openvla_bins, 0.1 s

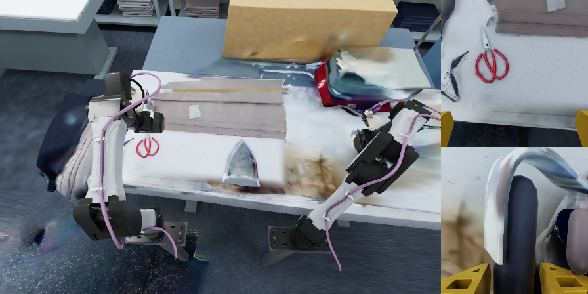R 528 -3 924, -11 33 94, 99 2 11, 33. L -249 -74 799, 2 4 100, 100 4 -3, 92. Camera 926, 0 -50 -87

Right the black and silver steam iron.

130 130 129 125 129 126 83 128 128 128 128 128 128 255
